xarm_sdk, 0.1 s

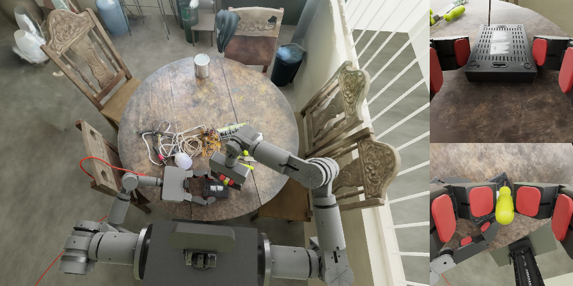R 347 -71 108, -1 1 -100, -42 -91 0, 2. L 321 -7 24, 6 -91 -42, -100 -4 -5, 74. Camera 28 -24 1317, 40 2 -91, 8 -100 1
right.set_servo_cartesian([346.7, -71.3, 108.2, -179.9, 0.6, -24.8])
right.set_gripper_position(15)
left.set_servo_cartesian([321.4, -7.4, 24.3, -173.3, -65.0, -93.6])
left.set_gripper_position(596)

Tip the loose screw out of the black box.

right.set_servo_cartesian([344.3, -73.2, 107.4, -180.1, 0.1, -14.8])
right.set_gripper_position(0)
left.set_servo_cartesian([321.4, -6.1, 22.0, -171.8, -64.8, -95.2])
left.set_gripper_position(499)
